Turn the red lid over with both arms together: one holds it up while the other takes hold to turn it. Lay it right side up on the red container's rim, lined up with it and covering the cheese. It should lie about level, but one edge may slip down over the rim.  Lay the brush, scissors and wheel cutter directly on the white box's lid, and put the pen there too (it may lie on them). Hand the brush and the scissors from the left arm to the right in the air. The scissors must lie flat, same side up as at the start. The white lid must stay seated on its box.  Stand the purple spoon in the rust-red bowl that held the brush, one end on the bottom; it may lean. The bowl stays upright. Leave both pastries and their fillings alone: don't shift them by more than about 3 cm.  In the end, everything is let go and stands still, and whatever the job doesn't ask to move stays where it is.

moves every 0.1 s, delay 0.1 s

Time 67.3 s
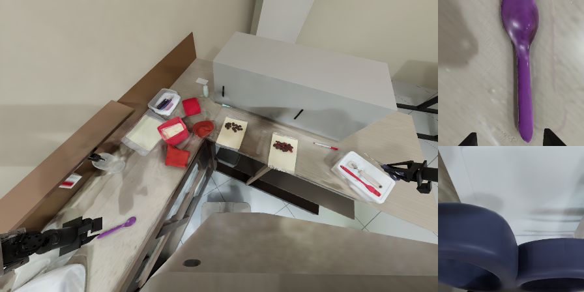C563 R712653291464581547420499440033e675537207 L368656229507600502536500407039e366498195 E500564

R501500497 L485498490500496501500
R501501495 L487499491500497501500e500494509
R501498500 L490498492500498500500e500494512
R500495504 L492499491499498500500
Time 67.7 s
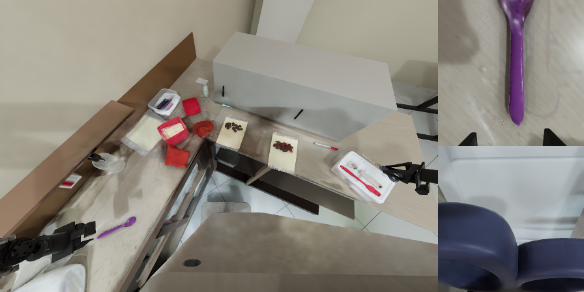C563 R712655289464581546420498440033e675537208 L363656227506600503540501408039e366496197 E500564

R500496504 L493499492
R501497501 L494499495
L493498495500498500500e500495510
L494498495e499495512
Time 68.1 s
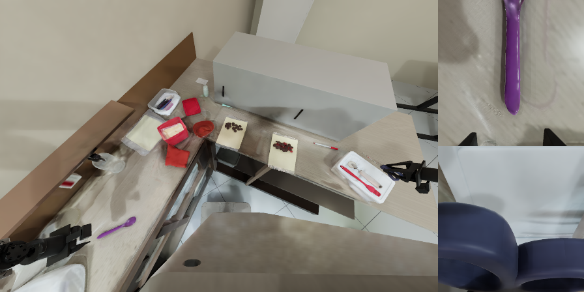C563 R712654290464581546420499440033e675537208 L361656225506600503542501409039e366496200 E500564

R500498500 L496499492
R500498500 L498499496
R500498500
R500498500
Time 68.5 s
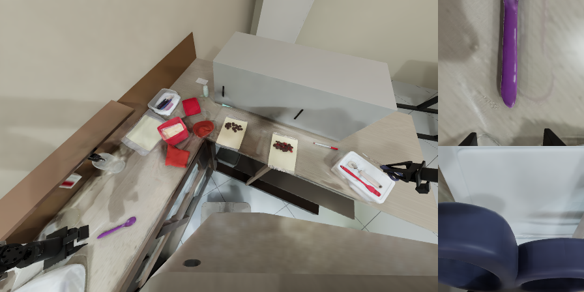C563 R712654290464581547420499440033e675538208 L359656223505600502543500410039e365497202 E500564

R500498500
hold
R500498501
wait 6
R499511500 L500513500
R499523501500499500490 L500528500
R499527501501498500490 L502533499500501500500
R494527499 L504535498e485531516
R495521499 L501532498499502500500e487529517
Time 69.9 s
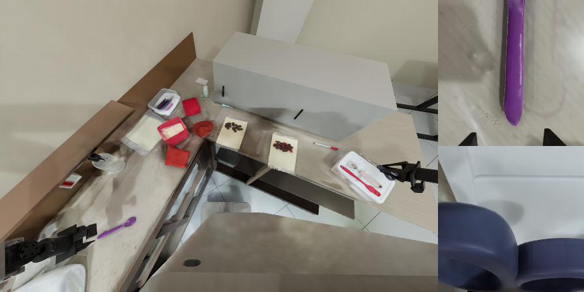C563 R712662291464581547421500439033e675544209 L360667225506600504542501409039e362505204 E500564

R498514500 L499530494
R501506501 L501520494
R501503501 L501515498
R500503501 L499513500
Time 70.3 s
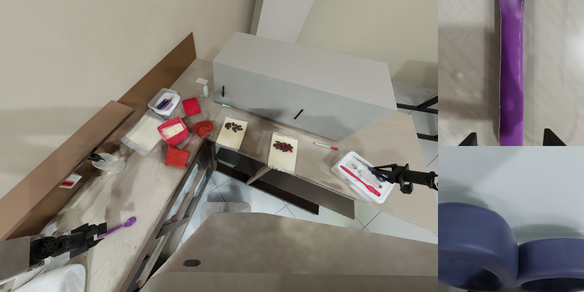C563 R712667291463580547421499439033e675550209 L360676224506600502541500409039e358514208 E500564

R500502500 L498509499
L501509498
L499508498e498506507
R499499501 L498508498e498506508
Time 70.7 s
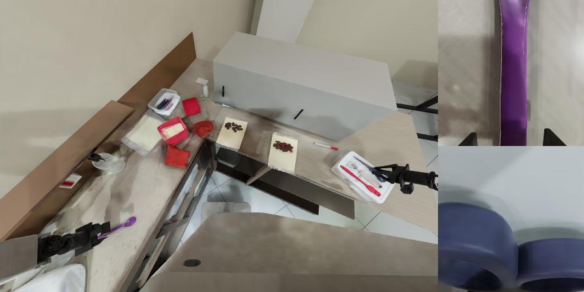C563 R713668291464581547421500439033e675551209 L359681225506600503541501409039e357518209 E500564

R499498500 L500507495
L501504495
L500504498
L499505499
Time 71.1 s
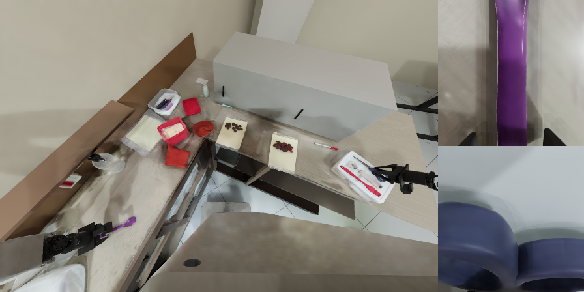C563 R712668291464581547421500439033e675551209 L359683224506600502540500408039e357521210 E500564

L499505499
L500502499
R500500500 L500500500500500500500 B500500500
L500500500
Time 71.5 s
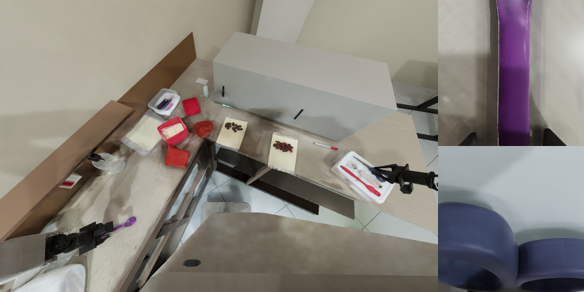C563 R712668291464581547421500439033e675551209 L359684224506600502540500409039e356522211 E500564

hold
hold
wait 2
R501498500 L501500500500500500460
L501500500500500500460
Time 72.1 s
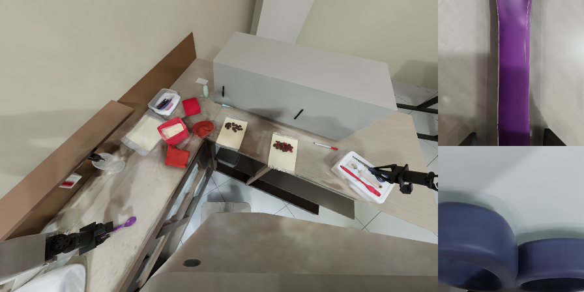C563 R712668291464581547421500439033e675551209 L359684224506600503540500409026e356522211 E500564

L502500500500500500474
L502500499500500500484
L502500500500500500484
L502500500500500500484
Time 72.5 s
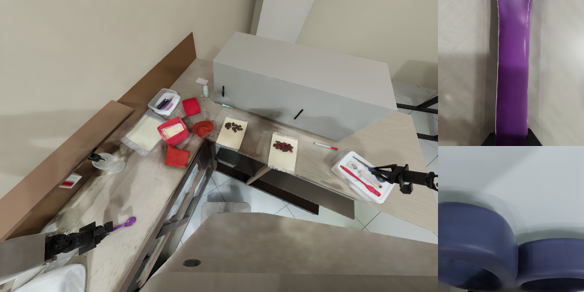C563 R712668290464581547421500439033e675551209 L359684224506600503540500409017e357520210 E500564

L502500500
L502500500
L502499500
L502500500
L502500500
L502500500
L502500500
L502500500
L502500500
L502500500
L502499500
L502500500
L502500500
R500498500500500500516 L503485501
R500498500500500500516 L503470503
R500499500500500500515 L501464502
L498466509501501501490
L504472519502503501490
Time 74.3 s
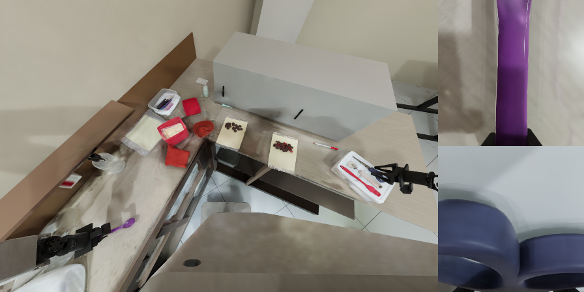C563 R713668291464581547421500439047e675551209 L360675224505600502540500408017e358514210 E500564

L514479529503504500490
L519484531503505500490
L518487531503504501490
R501488498 L519488530503504501490
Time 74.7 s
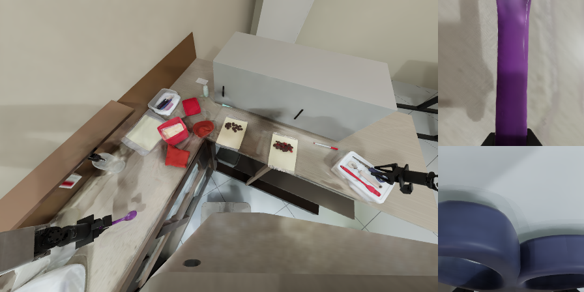C563 R713668291464581547421500439047e675550209 L368671236507600506535503406017e359510210 E500564

R502478496 L518487531503505500490
R503472496 L517488530503505500490e501494506
R505473500499506500500 L517488531503504501490e501495507
R500480503498511502500 L517488529502504501490
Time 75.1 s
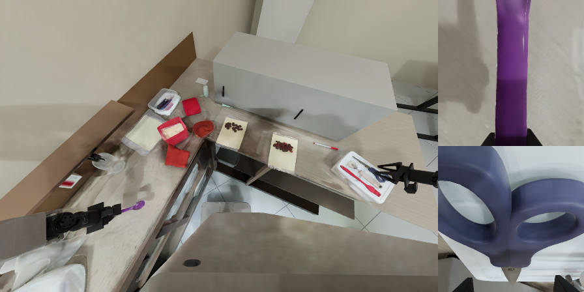C563 R713660291464580548419499441047e675544208 L376667251508599512528509404017e359510211 E500564

R493486504497513503500 L518489525501504500490
R491492506497514503489 L518489528502505500490
R490496507496515504489 L519489532503505500490
R492497507497512503493 L517490526503504500490
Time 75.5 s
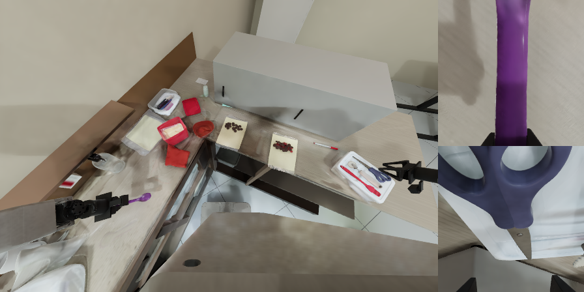C563 R710657293470580551409493459036e675537208 L383664260508599512523510403017e359511213 E500564

R492498507497512503500 L516491523502504500490
R491497510498514503500 L518490526502504500490
R492496509498512502500 L516491524502503500490
R493495509498512502500 L517490528503504500490
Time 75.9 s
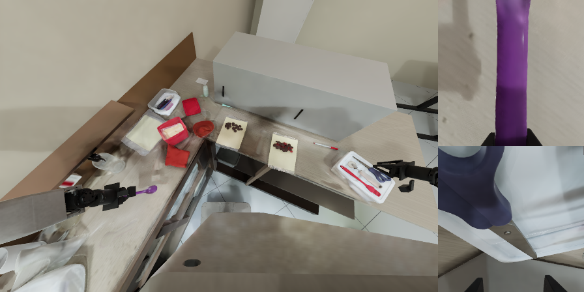C563 R706658297475581553404487475036e675535208 L390662270510598515518513403017e358514213 E500564

R492496509497514503500 L517491527503504500490
R492496508498512503500 L515492523502504500490
R491496509498512503500 L518491525503504500490
R492497510498514503500 L518490527502504501490
